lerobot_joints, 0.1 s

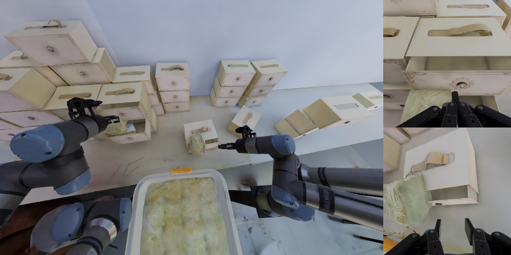R joints -27 -66 -150 -20 89 57, 299 -207 168, 28 48 -83, 15 -88 -46, 42. L joints -88 -56 -137 -30 93 -3, 413 372 332, 73 8 -68, 11 -99 1, 0. Camera 89 17 785, 49 -6 -87, -5 -100 4
{"right_j1.pos": -27.5, "right_j2.pos": -66.0, "right_j3.pos": -150.0, "right_j4.pos": -20.5, "right_j5.pos": 88.6, "right_j6.pos": 57.1, "right_grip.pos": 48, "left_j1.pos": -87.8, "left_j2.pos": -56.1, "left_j3.pos": -136.9, "left_j4.pos": -30.4, "left_j5.pos": 92.9, "left_j6.pos": -3.3, "left_grip.pos": 0}

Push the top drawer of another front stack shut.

{"right_j1.pos": -27.5, "right_j2.pos": -66.0, "right_j3.pos": -150.0, "right_j4.pos": -20.5, "right_j5.pos": 88.6, "right_j6.pos": 57.1, "right_grip.pos": 48, "left_j1.pos": -90.7, "left_j2.pos": -61.2, "left_j3.pos": -135.5, "left_j4.pos": -26.7, "left_j5.pos": 95.0, "left_j6.pos": -4.8, "left_grip.pos": 0}
